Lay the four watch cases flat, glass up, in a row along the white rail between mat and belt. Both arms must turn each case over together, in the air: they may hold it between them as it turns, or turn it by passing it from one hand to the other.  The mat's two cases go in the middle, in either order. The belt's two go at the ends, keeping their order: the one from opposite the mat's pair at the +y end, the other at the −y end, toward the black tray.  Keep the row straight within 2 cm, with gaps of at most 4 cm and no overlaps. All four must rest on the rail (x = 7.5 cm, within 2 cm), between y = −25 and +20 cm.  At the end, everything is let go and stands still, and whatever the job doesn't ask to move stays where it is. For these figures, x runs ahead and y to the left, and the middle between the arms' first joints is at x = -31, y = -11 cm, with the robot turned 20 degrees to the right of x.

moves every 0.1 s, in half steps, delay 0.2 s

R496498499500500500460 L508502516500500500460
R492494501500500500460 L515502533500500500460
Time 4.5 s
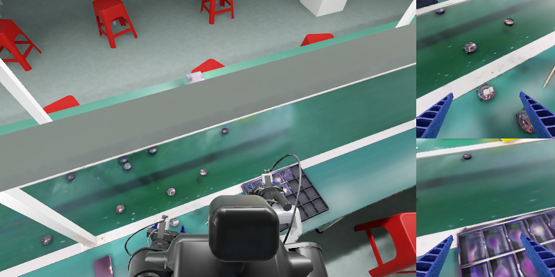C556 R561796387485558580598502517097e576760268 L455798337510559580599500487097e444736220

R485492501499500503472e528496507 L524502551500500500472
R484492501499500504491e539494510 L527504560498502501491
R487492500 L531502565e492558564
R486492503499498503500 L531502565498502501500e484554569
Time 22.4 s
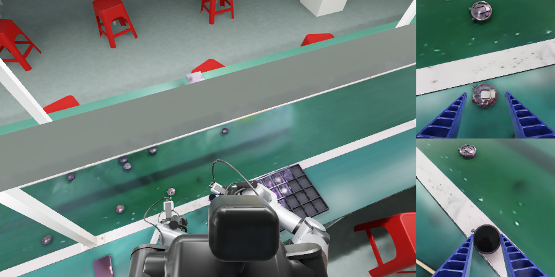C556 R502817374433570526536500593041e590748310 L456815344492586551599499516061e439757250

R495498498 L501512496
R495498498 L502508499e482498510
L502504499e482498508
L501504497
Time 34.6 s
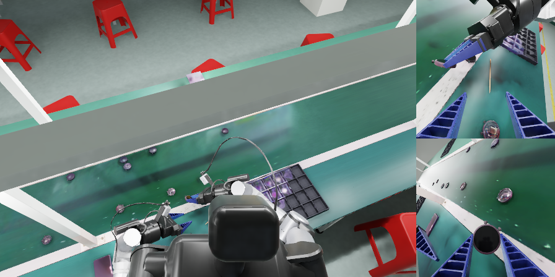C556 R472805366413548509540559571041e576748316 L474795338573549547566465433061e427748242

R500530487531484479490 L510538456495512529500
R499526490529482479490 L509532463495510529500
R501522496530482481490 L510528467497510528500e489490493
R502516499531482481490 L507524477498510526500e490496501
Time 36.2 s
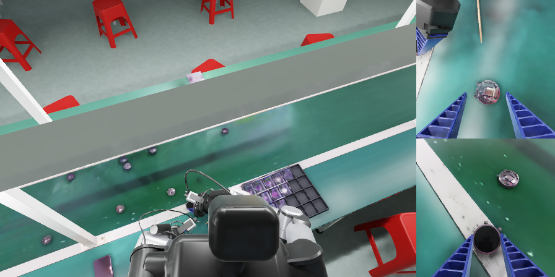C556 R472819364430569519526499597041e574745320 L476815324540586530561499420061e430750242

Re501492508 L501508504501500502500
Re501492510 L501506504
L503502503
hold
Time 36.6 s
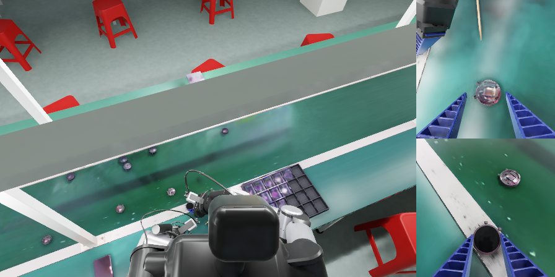C556 R473819364431569519526500597041e574745320 L476817324540587530560500420061e430750243

L501498504
L501498504
L501498504
hold
hold
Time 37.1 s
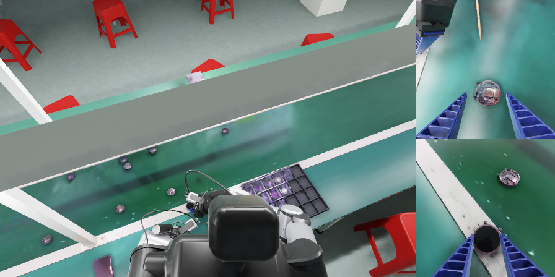C556 R473819364431569519526500597041e574744321 L476817325540587530560500420061e430750243

hold
R500500500500500500521 L502504499500502500500
R500500500500500500521 L502508499500506500500
R500494500500500500515 L501510497500514500500
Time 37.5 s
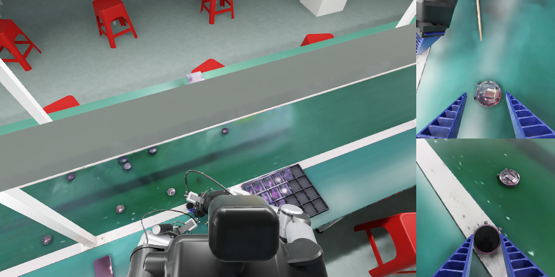C556 R473819364430569519526500597046e574744321 L476817325540587530560500420061e430750244

R502490499 L501512496500518500500
R503488501 L499512496500518500500
R503488501 L499510496500516500500
R503490501 L497508499500512500500
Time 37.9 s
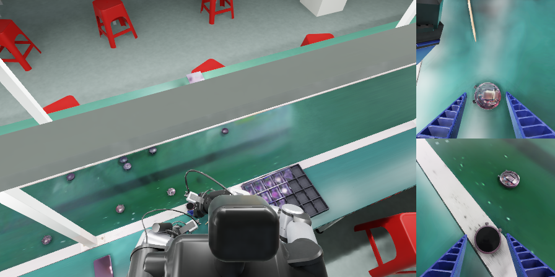C556 R473817363430569519526500597061e575744321 L477819324544586525550500413061e427750246

R503492501 L499508498498508501500
R505492502 L499510498498506501500
R503492501 L501508496
R501496502 L499504498
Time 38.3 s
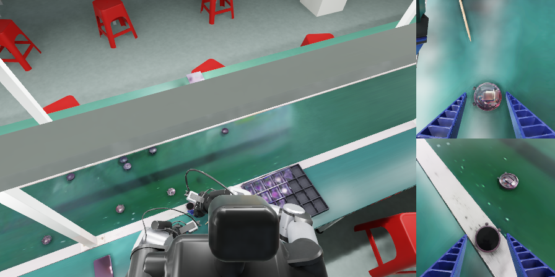C556 R473816363430569519526500597061e576744321 L477820324545586523545500411061e425750248

Le489496504
Le489496504
hold
hold
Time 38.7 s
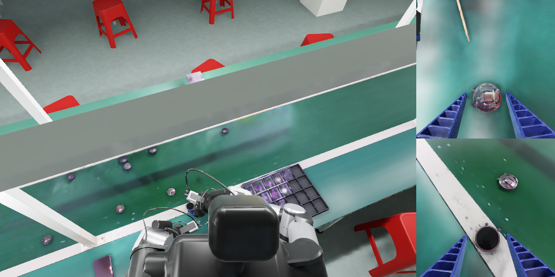C556 R473815363430569519526500597061e576743321 L477821324545587522545500411061e424750249

hold
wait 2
R504488505 L497500499500502500468
R510474509496500501500 L499500498500502500468
R512464515495502504500 L498500501501500502480
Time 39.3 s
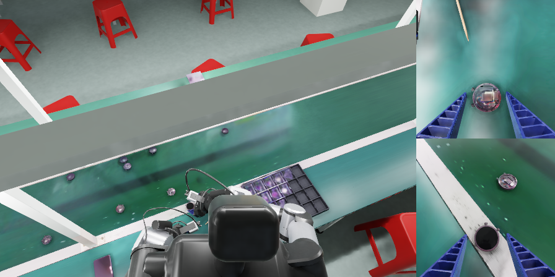C556 R473815364431570519526500597061e577743322 L477821324545587522544499410050e424750249

R514464516495504504500 L501500502501500502489
R511466513491504505500 L503500501502500499489
R511466513490506508500 L502498499501500497489
R513464514488508508500 L501482497
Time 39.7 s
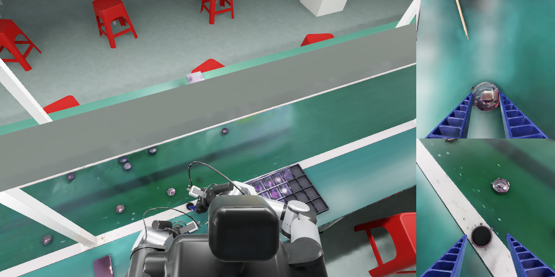C556 R476808366429568516528506596061e580740324 L477821324545587522544500410041e423750249

R513466513484508510500 L497466503
R512464515483508512500 L498454524501498497490
R514466516481512513500 L495452542501498496490
R517468518477514514500 L492452556501496491490e476502546
